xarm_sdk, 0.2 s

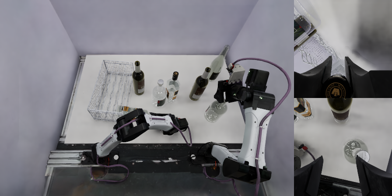R 244 -322 288, 69 17 -70, 23 -97 -1, 61. L 245 9 29, 71 30 -64, -69 15 -71, 26. Camera -158 46 961, 49 -1 -87, -1 -100 0
right.set_servo_cartesian([244.1, -322.1, 288.4, -178.9, -45.7, 12.3])
right.set_gripper_position(616)
left.set_servo_cartesian([244.8, 9.2, 29.2, -132.0, 18.1, -82.9])
left.set_gripper_position(265)

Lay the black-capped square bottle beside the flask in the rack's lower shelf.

right.set_servo_cartesian([270.3, -290.9, 297.6, -179.0, -46.1, 12.5])
right.set_gripper_position(629)
left.set_servo_cartesian([257.3, 29.2, 40.2, -131.3, 16.5, -81.1])
left.set_gripper_position(0)
